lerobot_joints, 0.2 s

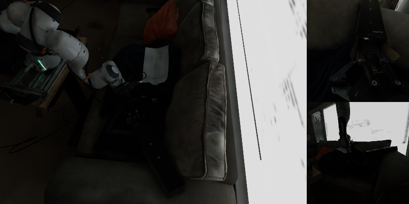R joints -43 57 30 -116 -149 116 -34, 636 -210 140, 64 -62 -45, -68 -74 4, 22. Camera 905 -796 1269, -14 53 -84, 97 26 0
{"j1.pos": -42.8, "j2.pos": 57.1, "j3.pos": 30.4, "j4.pos": -116.3, "j5.pos": -149.0, "j6.pos": 116.2, "j7.pos": -34.2, "grip.pos": 25}

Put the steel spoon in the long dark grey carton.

{"j1.pos": -42.6, "j2.pos": 55.6, "j3.pos": 30.5, "j4.pos": -119.1, "j5.pos": -147.0, "j6.pos": 115.4, "j7.pos": -33.5, "grip.pos": 24}
